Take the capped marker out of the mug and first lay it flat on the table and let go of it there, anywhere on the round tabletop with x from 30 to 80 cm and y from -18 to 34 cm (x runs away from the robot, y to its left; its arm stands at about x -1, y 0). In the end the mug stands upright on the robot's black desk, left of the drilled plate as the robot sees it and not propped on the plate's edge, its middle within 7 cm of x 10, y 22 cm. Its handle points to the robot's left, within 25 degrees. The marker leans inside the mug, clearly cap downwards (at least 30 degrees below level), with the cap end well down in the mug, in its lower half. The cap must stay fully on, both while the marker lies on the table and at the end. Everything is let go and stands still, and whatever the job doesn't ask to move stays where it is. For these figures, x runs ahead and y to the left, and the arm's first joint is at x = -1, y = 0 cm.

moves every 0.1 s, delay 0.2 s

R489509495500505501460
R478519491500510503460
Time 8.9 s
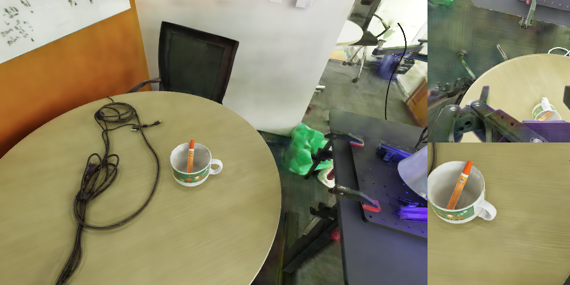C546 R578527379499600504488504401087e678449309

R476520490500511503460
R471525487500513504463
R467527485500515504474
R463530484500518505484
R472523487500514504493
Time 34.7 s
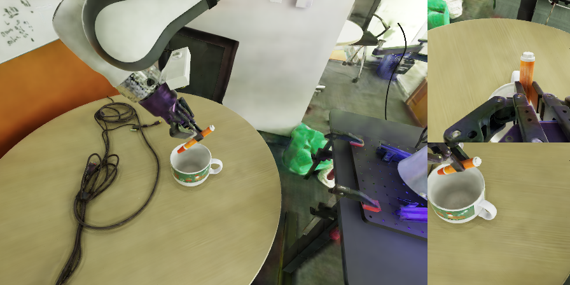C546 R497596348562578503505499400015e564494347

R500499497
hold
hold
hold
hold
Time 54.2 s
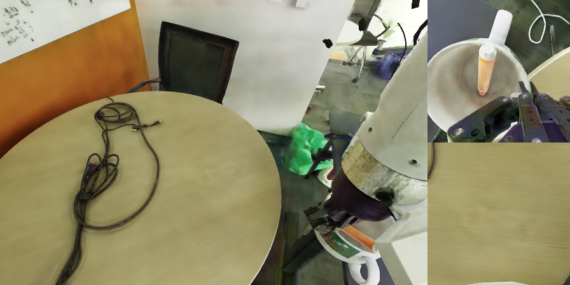C546 R557595286507600501403508478005e620439312

R524491479500508503495
R520491481500507503495
R515491482499506503495
R512492482499505502495
R509492482498504502495
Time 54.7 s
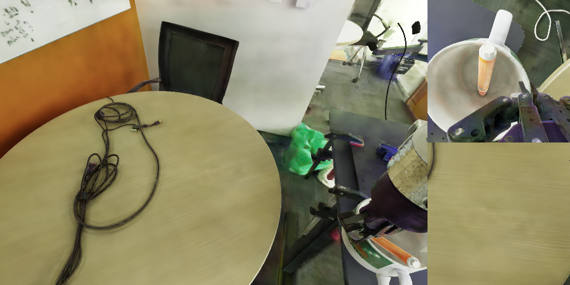C546 R569594283507600502401507490005e631438308

R507492481498503502495
R505492481498503502495
R504493481498502501495
R504493481498502501495
R504493481
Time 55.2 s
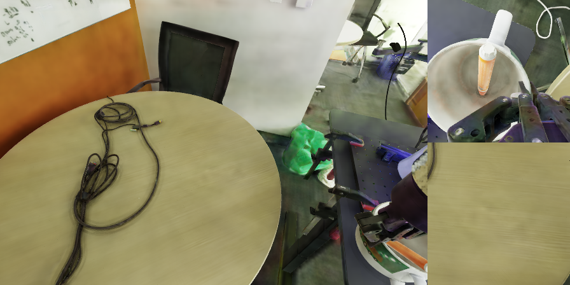C546 R574594282506600502400506496005e637438307

R504493481498501501495
R501493482
R499493482
R497493483
R496493482
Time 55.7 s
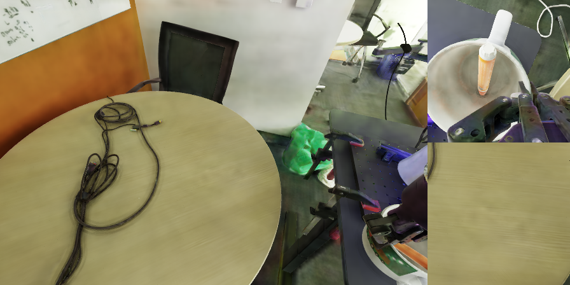C546 R577594281506600502400506499005e640438306

R496493482
R496493482
R496494483
R496495487
R498497492
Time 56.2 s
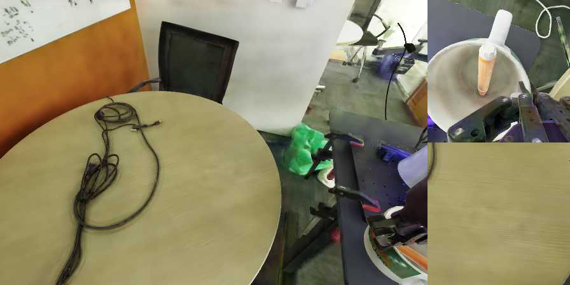C546 R577593280505600502400505499005e641438306

R500499497
hold
R502501501
hold
hold
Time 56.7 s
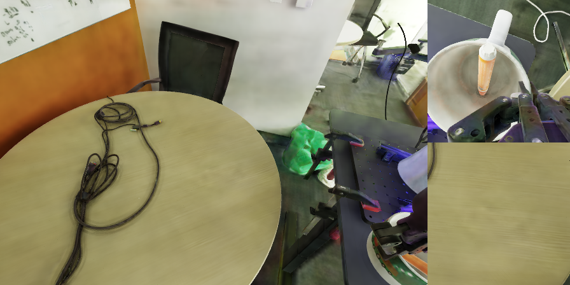C546 R576592277504600500400504498005e641438306

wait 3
R499503501
R499506501
R499508501
R499511501
R498513500
R497513500
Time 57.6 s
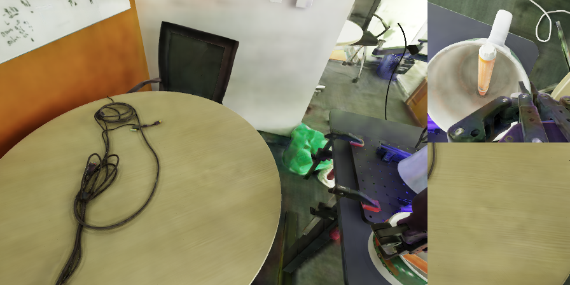C546 R577593277506600501400506498005e640438306

R496513500
R496513500
R496513499
R497512498
R497512497
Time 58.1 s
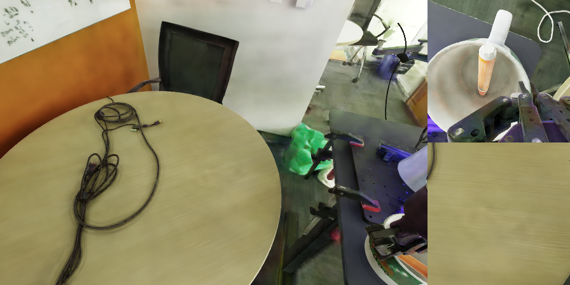C546 R577596278507600500400507498005e635438306

R497511497
R497511497
R498511496
R498511496
R500500500500500500495
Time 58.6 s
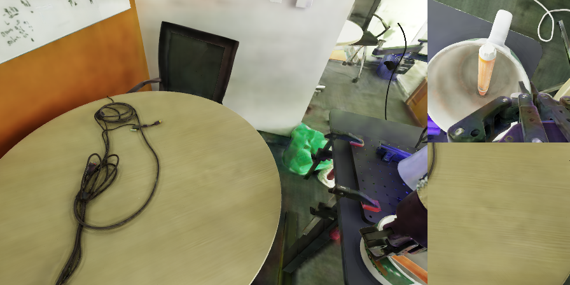C546 R576599278507600501400507498005e630438306

R500500500
hold
hold
R500500500501499500531
R500500500501499500531
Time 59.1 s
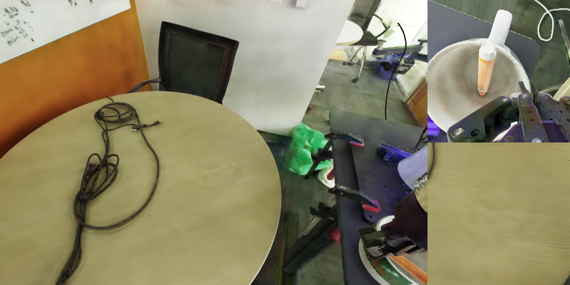C546 R576599278507600501400507498005e629438306

R500500500501499501529
R501501501501499501519
R501501503501499500510
R501501503
R501501503
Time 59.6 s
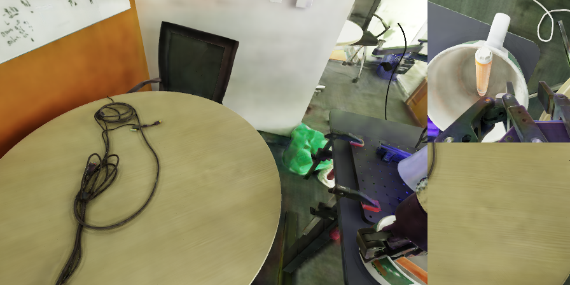C546 R576599277507600501400507498035e629439306

R501501503
R502501502
R502501502
R502501501
hold
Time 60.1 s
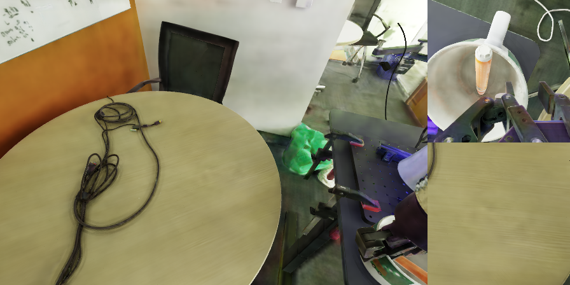C546 R576599278507600502400507497036e629439306

hold
R500485500
R500470500
R498451498499500501540
R496437495499499503540
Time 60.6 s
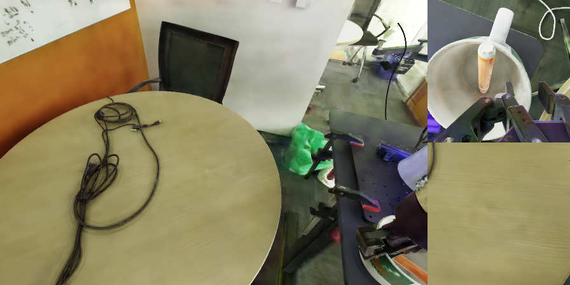C546 R576599279507600502400507497036e629438306

R496436494498498504540
R498441493497498504539
R500460493496498503530
R501476492496498501520
R502489491495498500511
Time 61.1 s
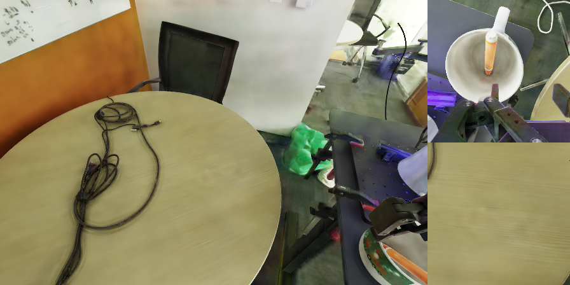C546 R576581280507600506400507499072e657441307

R503496491495498499500
R503499490494498498500
R503499490494498498500
R503499492495498498500
R502500494497499499500
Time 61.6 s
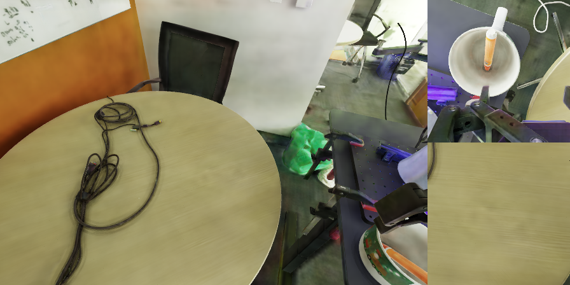C546 R575576280505600505400505499088e665443308

R501500496
R501501498
hold
hold
hold
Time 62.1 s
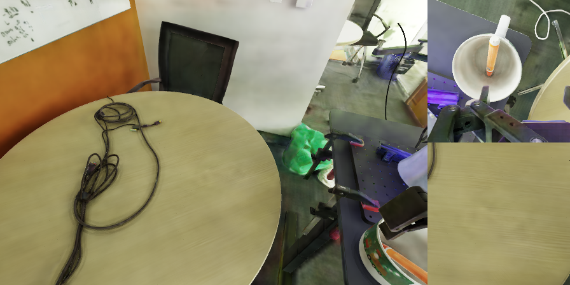C546 R576576278506600502400506497088e665443308

hold
hold
hold
hold
hold
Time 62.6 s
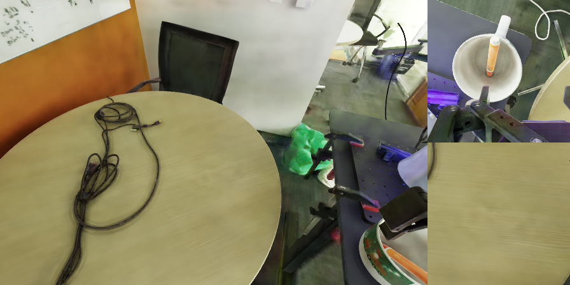C546 R576576278506600501400506497088e665443308

hold
hold
hold
hold
hold
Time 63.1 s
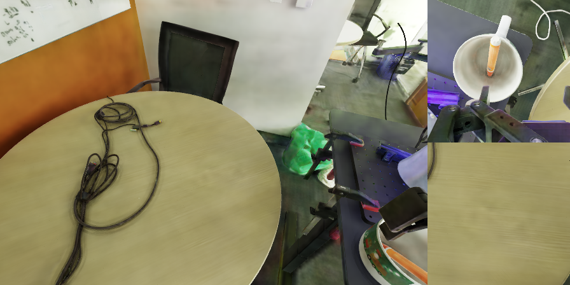C546 R576576278507600501400507497088e664443308

done
